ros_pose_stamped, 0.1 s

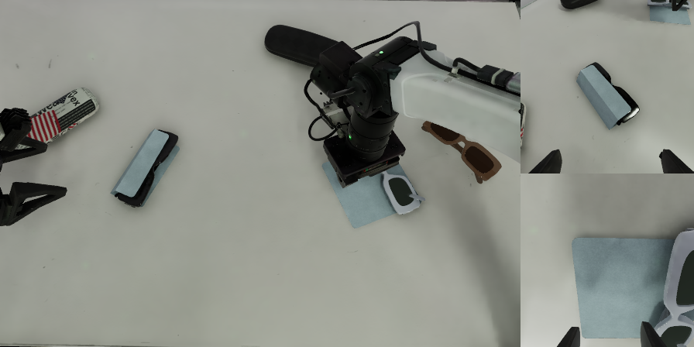R 331 -157 49, -5 -3 -100, 39 -92 1, 43. L 298 296 137, 41 -71 -58, -86 -50 1, 77. Camera 2 -2 712, 45 0 -89, 0 -100 0
right_pose: {position: {x: 0.3313, y: -0.1567, z: 0.0488}, orientation: {x: 0.979, y: 0.199, z: -0.028, w: 0.010}}
right_gripper: {position: 0.0427}
left_pose: {position: {x: 0.2979, y: 0.2956, z: 0.1368}, orientation: {x: 0.771, y: -0.439, z: 0.397, w: 0.234}}
left_gripper: {position: 0.0769}

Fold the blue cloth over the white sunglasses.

right_pose: {position: {x: 0.3172, y: -0.1348, z: 0.0486}, orientation: {x: 0.982, y: 0.187, z: -0.003, w: 0.001}}
right_gripper: {position: 0.0343}
left_pose: {position: {x: 0.2979, y: 0.2957, z: 0.1368}, orientation: {x: 0.772, y: -0.439, z: 0.396, w: 0.234}}
left_gripper: {position: 0.0774}
